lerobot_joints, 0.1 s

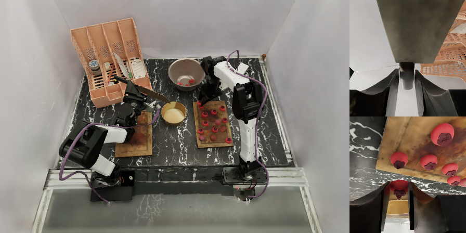R joints 18 126 107 -74 -3 85, 377 -141 77, -7 2 -100, -92 -39 6, 27. L joints -25 86 21 67 -16 109, 383 212 223, 99 -15 5, 9 30 -95, 22. Camera -203 23 971, 48 -1 -88, -4 -100 -1
{"right_j1.pos": 18.3, "right_j2.pos": 125.9, "right_j3.pos": 106.7, "right_j4.pos": -73.9, "right_j5.pos": -2.7, "right_j6.pos": 84.8, "right_grip.pos": 30, "left_j1.pos": -25.1, "left_j2.pos": 86.2, "left_j3.pos": 21.4, "left_j4.pos": 67.3, "left_j5.pos": -16.0, "left_j6.pos": 108.8, "left_grip.pos": 24}

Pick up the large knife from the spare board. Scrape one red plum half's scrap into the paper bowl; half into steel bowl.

{"right_j1.pos": 22.6, "right_j2.pos": 123.1, "right_j3.pos": 108.4, "right_j4.pos": -75.3, "right_j5.pos": -7.3, "right_j6.pos": 94.6, "right_grip.pos": 28, "left_j1.pos": -25.1, "left_j2.pos": 86.2, "left_j3.pos": 21.4, "left_j4.pos": 67.3, "left_j5.pos": -16.0, "left_j6.pos": 108.8, "left_grip.pos": 0}
